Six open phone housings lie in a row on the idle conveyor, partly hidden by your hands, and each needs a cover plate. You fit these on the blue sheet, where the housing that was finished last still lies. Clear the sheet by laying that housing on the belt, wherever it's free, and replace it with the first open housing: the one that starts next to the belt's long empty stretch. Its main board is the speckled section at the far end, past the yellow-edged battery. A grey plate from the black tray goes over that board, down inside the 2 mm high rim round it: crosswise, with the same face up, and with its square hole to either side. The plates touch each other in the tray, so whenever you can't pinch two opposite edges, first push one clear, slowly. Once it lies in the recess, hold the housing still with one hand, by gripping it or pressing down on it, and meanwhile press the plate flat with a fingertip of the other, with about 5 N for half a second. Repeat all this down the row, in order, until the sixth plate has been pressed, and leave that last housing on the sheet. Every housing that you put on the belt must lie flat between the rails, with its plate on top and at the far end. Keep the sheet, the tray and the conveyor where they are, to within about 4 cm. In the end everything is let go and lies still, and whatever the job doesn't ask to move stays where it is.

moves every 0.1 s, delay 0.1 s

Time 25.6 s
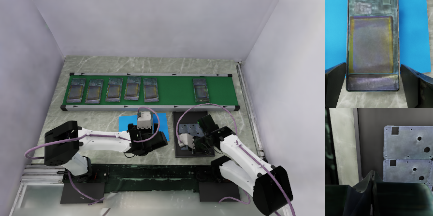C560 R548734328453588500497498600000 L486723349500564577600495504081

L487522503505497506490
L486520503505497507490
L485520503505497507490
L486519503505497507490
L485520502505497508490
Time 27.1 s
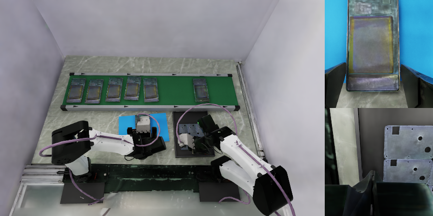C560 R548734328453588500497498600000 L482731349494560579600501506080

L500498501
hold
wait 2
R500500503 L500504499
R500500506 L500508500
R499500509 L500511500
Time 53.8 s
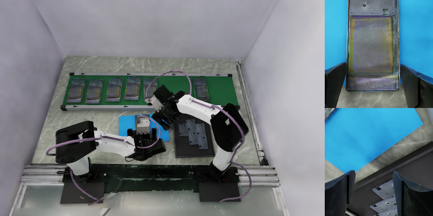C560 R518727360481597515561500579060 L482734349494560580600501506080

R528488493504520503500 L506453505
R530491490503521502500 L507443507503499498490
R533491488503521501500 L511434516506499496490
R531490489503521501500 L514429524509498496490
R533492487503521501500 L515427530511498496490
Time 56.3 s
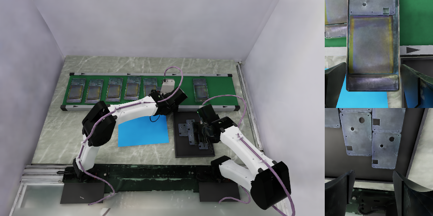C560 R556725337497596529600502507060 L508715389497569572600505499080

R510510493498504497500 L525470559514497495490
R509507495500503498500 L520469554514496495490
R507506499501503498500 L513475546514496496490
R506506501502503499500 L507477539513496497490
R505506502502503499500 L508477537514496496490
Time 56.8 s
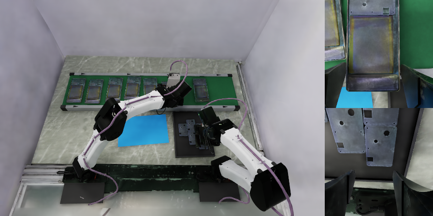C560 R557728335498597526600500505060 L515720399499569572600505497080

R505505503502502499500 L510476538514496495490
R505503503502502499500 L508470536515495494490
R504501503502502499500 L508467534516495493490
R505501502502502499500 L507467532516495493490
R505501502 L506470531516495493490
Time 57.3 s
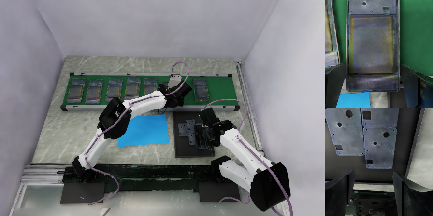C560 R557729335498597526600501505060 L516724401499570571600506496080

R505501502 L505471530515495494490
R504500502 L504474529515494494490
R503499502 L502477528514494495490
R502499501 L501479527514494495490
L500477527514494495490
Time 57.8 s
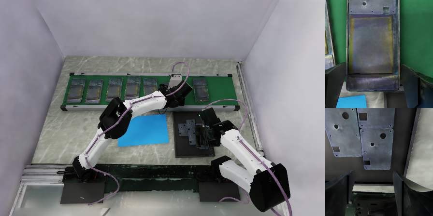C560 R558729335499596528600500503060 L518724402500569572600504495080

L500476526514494495490
L500474526514494495490
L500473526514494496490
L500472526514494496490
L500471526514494496490
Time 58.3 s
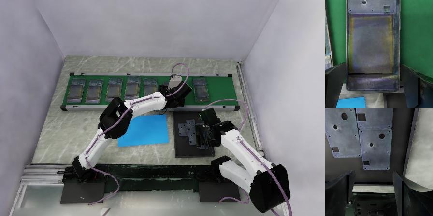C560 R558729335500596528600500503060 L518726402501569573600504495080

L500472525513494496490
L499473523512494497490
L500476518511495497490
L501479513509496498490
L501485508506497498490
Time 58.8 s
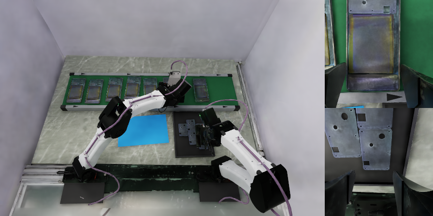C560 R558729335500596528600500503060 L518721408500562578600501499080

L501489503503498499490
L501493500
L500497498
L500501497
L500502496
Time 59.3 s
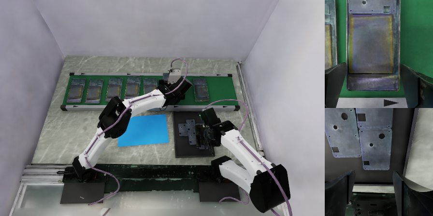C560 R558729335500596528600500503060 L518719409499559580600500501080

L500502496
L500502497
L499502497
L499502497
L499502497
L499502497
L499501498
L500501498
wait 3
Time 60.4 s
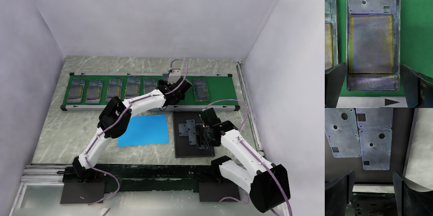C560 R558729335500596528600500503060 L517719409498560580600501502080

hold
L500506499498501500490
L500511499496501500490
L500517499495501500490
L500522499493501500490
L499525501493500500490
L498528502493500501490
L498526504494500501490
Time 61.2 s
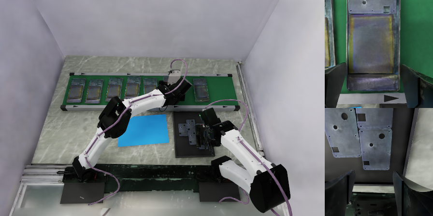C560 R558729335500596528600500503060 L518721407500564577600499500080

L499523504496500501490
L500518504497500501490
L501514504
L501513504
L500513505
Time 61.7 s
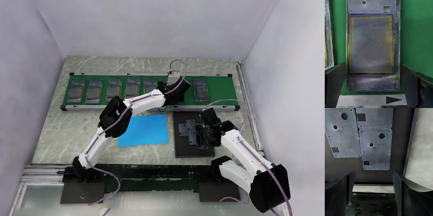C560 R558729335500596528600500503060 L517724407500566575600500500080

L500512505499499501514
L500508504499499501507
L500501503500499500507
hold
L498503498
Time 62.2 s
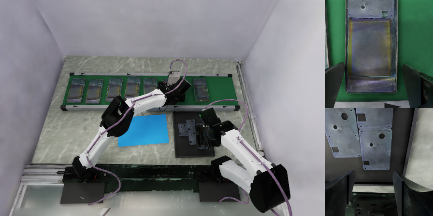C560 R558729335500596528600500503060 L518726409500566575600499501086

L497505497
L497505497
L497505497
L497495497
L497485497
L490467498500500501500
L485450500502499500500
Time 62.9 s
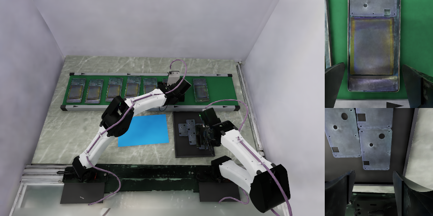C560 R558729335500596528600500503060 L517725408498567574600501501086

L471455500505498499500
L459457501508497498500
L451464502511496497500
L462471506511497496500
L471478509512498496500
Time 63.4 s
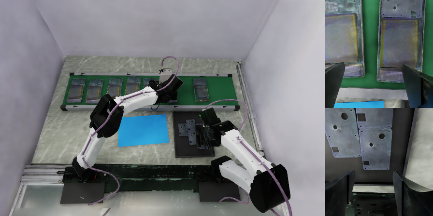C560 R558729335500596528600500503060 L502719406494566574600503505086

L479483509511499496500
L479486506511499497500
L481483507511499497500
L487478509510499497500
L492480508510499497500
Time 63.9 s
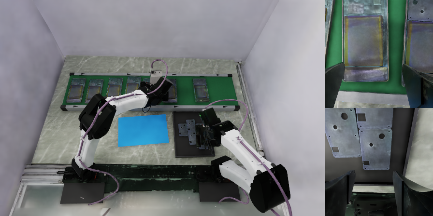C560 R558729335500596528600500503060 L494721407493563577600502507086

L496483507508499497500
L496489504507500498500
L496489504506500498500
L497490504506500498500
L497490505506500498500
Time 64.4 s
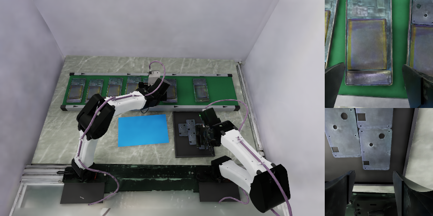C560 R558729335500596528600500503060 L493722408494561579600500507086

L498491504506500498500
L498490504505500499500
L498488504505500499500
L498487504505500499500
L498487504505500499500
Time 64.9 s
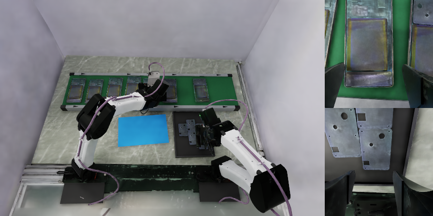C560 R558729335500596528600500503060 L493723408495560580600499507086

L498488503504500499500
L497488503504500499500
L497488502503499499500
L498488502503499499500
L500489502
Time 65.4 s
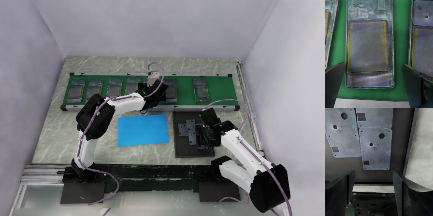C560 R558729335500596528600500503060 L492722408495558581600499507086

L501494501
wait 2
L501502499
L501502499
L501502499
L501502499
L501502499
L501502500
L501502499
L500502499
R500504501 L498504501
R501508502 L496505502499499501500
R501512502 L495508502
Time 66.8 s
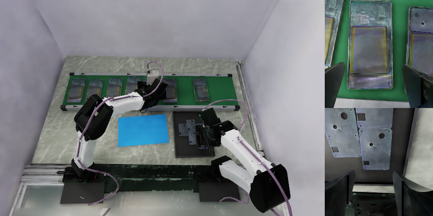C560 R559730335500596527600499503060 L492719409495557582600498508086

R500513504 L495510502498499502500
R498510507 L495513502498499502500
R497508509504500501500 L495514501497499502500
R497504509504500501500 L496516501497499503500
R497502509504500501500 L496518500497500503500
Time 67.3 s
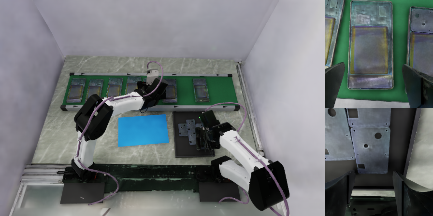C560 R559734334501597525600498503060 L492719409494557582600498508086

R497500508503500501500 L496520500496500503500
R497500508503500501500 L495521500496500503500
R497500508503500501500 L496522500496500504500
R497500508503500501500 L496522500496500504500
R497500508504500501500 L496521500496500503500
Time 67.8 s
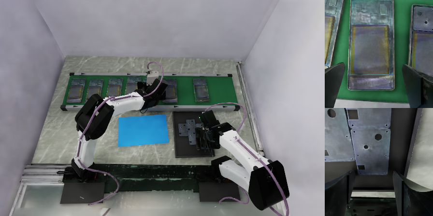C560 R559734334501597525600498503060 L492722409494558581600499508086

R497500508504500501500 L496517500497500503500
R497500508503500501500 L496514500498500502500
R498500508503500501500 L496514500498500502500
R498500508503500501500 L496514500498500502500
R497500508504500501500 L496514500497500502500
R497500508503500501500 L497513500498500502500
R497500508503500501500 L498511500
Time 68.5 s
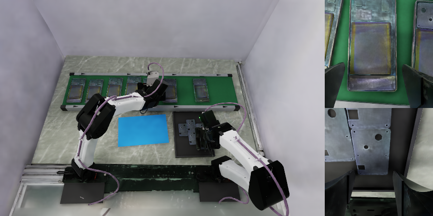C560 R559734334501597525600498503060 L491724409492559580600501509086

R498500508503500501500 L499506499
R497500508504500501500 L500502499
R497500508504500501500
R497500508503500501500 L501498500
R498500508503500501500 L501498500
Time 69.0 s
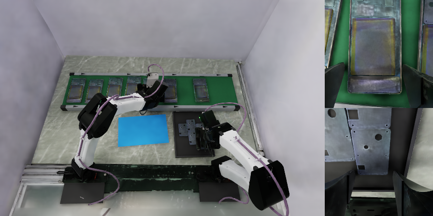C560 R559734334501597525600499503060 L490727409492560580600503509086

R498500508503501501500 L501498500
R497500508503500501500 L501498500
R497500508503500501500 L501498500
R497500508503500501500
R497500508504500501500 L501498500
R497500508504500501500
R497497508504500501500 L501499500500500500477
R498495508504500501500 L501498500500500500477
R498495508504501501500 L500499500500500500482
R498495508504501501500 L500499500500500500483
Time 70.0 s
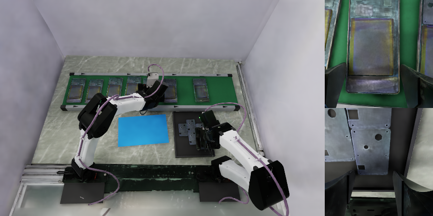C560 R559734334501597525600499503060 L491727409492560580600502508080

R497496508504500501500 L500489500500500500483
R497498508504500501500 L500480500500500500483
R497499508504500501500 L500467494
R498500508504501501500 L499453488
R498500508504501501500 L499449487
R498500508504501501500 L499450477503500497490
R498500508504500501500 L502455469505499495490
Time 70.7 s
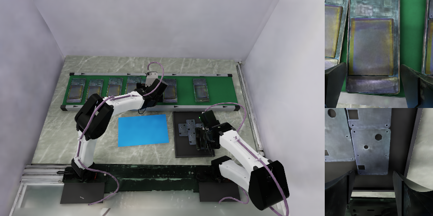C560 R559734334501597525600499503060 L488721406490563577599507508080

R498500508504500501500 L502464458505499495490
R498500508504500501500 L500476463503499497490
R498500508503500501500 L495485464503497499490
R498500507503500501500 L492488465504496499490
R498500506 L489490457504496499490
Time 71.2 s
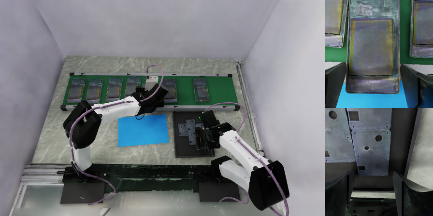C560 R559734334501597525600499503060 L488716390494564577600504505080

R498500506 L491487466505496499490
R498500506 L494483466506496497490
R498500506 L493483467506495497490
R498500505 L489488460506495498490
R498500505 L490489467505496499490
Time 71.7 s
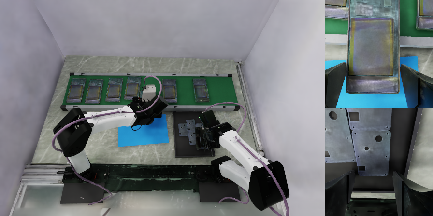C560 R559734334501597526600499503060 L487715376496563577600503504080

R498500505 L490490467505496499490
R498500505 L488492467505495499490
R498500505 L487495459505495500490
R498500505 L488494467505495500490
R498500505 L488500470505495499490
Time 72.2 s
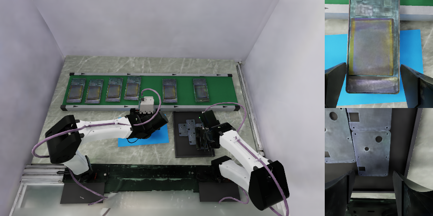C560 R559734334501597526600499503060 L487716360498564577600502501080

R498500505 L486507473506494499490
R498500505 L484513470506494500490
R498500504 L487508476506495501490
R498500504 L491508485506496500490
R498500504 L491508496507495500490
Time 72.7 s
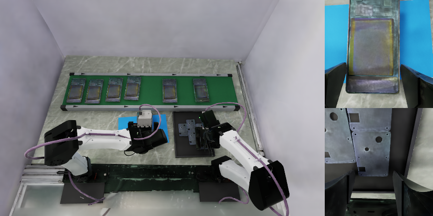C560 R559734335501597526600499503060 L485722349498565576600501502080

R498500504 L491512498507496501490
R498500504 L493511500507496501490
R499500504 L498510501507497500490
R499500504 L499508503507497500490
R499500504 L498507505507497500490
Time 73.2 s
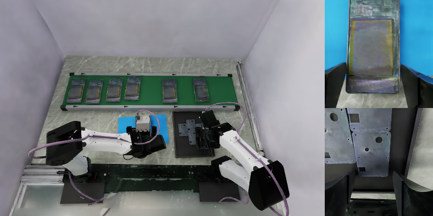C560 R559734335501596526600499503060 L483727347496565576600501505080

R498500504 L498504505507498501490
R498500503 L498504505507498501490
R498500503 L497504505507498501490
R498500503 L497504505507498502490
R499501503 L496502505507498502490
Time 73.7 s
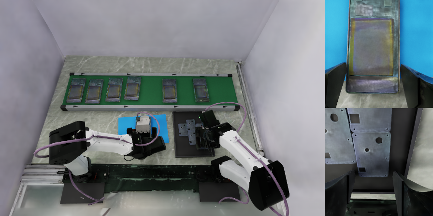C560 R559734335501596526600499503060 L483731347496565576600500506080

R499500503 L497499505507498502490
R499500503 L497497505507498502490
R498501503 L496497505507499502490
R498501503 L496497505507499502490
R499501503 L496497505507499502490
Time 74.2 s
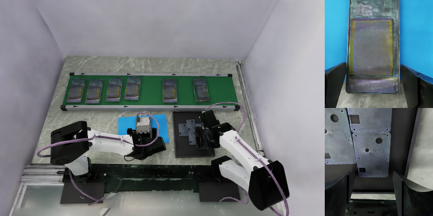C560 R559734335501596527600499503060 L483731347496564577600499506080

R499500503 L496496504506499502490
R499500502 L497496504505499502490
R499501502 L498497503503499501490
R499501502 L498499502
R499501502
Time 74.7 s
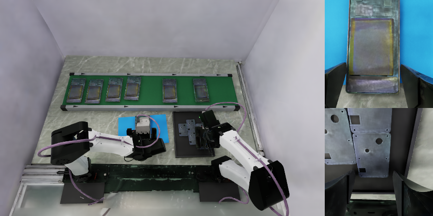C560 R559734335500596527600499503060 L482730348494560580600501506080

R499501502
R499501502
R499501502
R499501502501500500477 L500505499
R499501502501500500477 L500509499
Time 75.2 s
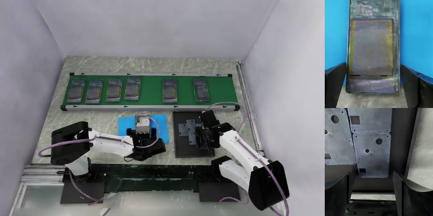C560 R559734336501596528600499502055 L482730348494559580600501506080

R499501501500500500482 L500512499
R499500497499500500493 L501514500
R499500497498500500493 L502509500
R500500497498500500493 L503504500
R500490497 L503503500
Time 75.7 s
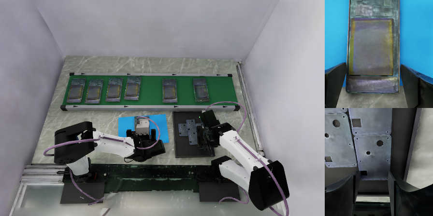C560 R559734336501596529600499503044 L481734348494559580600502507080

R500481497 L503503500
R491472503498495500490 L503503499
R482464509498489500490 L503503499
R472471513497482499504 L503503499
R466481512495476498500 L503503499
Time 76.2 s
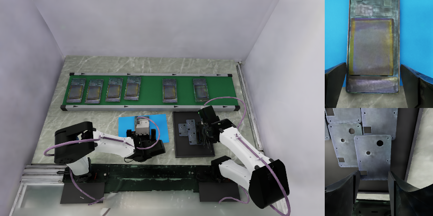C560 R554727342497595532600500509044 L481734349494559581600501507080

R476491504494481497500 L502502499
R474493509496479498490 L502502499
R470491516499478499490 L502502499
R474490515499481500504 L502502499
R469490518500478500500 L502502498
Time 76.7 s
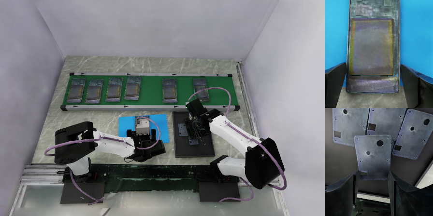C560 R544727347493596526594498533044 L482734349494559581600502507080

R468490519500477500490 L502502498
R473490514500480500490 L502502498
R468491516500478500504 L501502499
R467491517499476500500 L501502498
R472491514499479499500 L501502498
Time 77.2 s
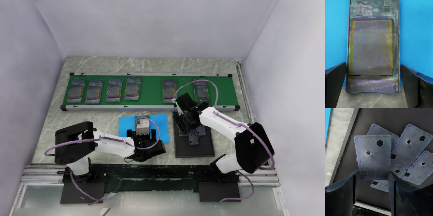C560 R535727354487596525585498552044 L482734349494559581600501506080

R468492516499477500490 L502502498
R468492515499476500490 L501502499
R473491511498479499504 L501502499
R469492514498477499500 L501502498
R468492513498475499500 L502501498
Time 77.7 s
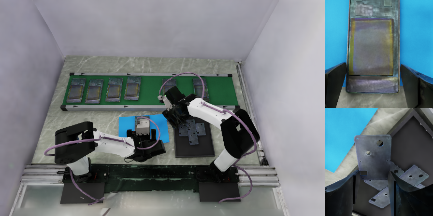C560 R524727363482596522571497571044 L482734349494559581600501506080

R474491509498479499490 L502501498
R471492507497476498490 L501501499
R470493504496474497504
R463493504496471497500
R460494500496469497500
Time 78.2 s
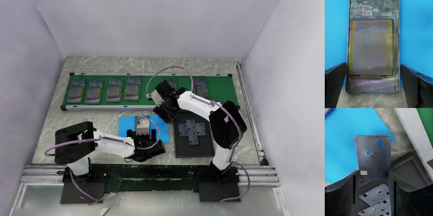C560 R512727373476595519550496586044 L482734349494559581600501506080

R463495491496468496490
R465494487495468496490
R477494486495475496504
R481494485495478496500
R485494484495480496500
